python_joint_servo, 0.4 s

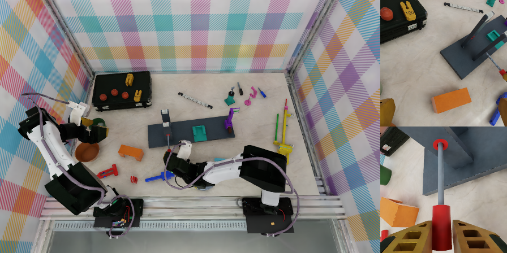R joints 74 104 48 18 32 70, 208 98 71, 70 49 -52, 8 -78 -63, 16. L joints 41 77 74 -81 50 63, 258 357 239, 55 -54 -64, -50 -82 26, 93. Camera -163 1 960, 50 1 -87, -1 -100 -1
right.servo_j([1.291, 1.820, 0.843, 0.318, 0.559, 1.222])
right.gripper.move(0.016)
left.servo_j([0.713, 1.339, 1.283, -1.408, 0.877, 1.095])
left.gripper.move(0.093)

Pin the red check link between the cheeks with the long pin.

right.servo_j([1.314, 1.773, 0.816, 0.260, 0.526, 1.217])
right.gripper.move(0.000)
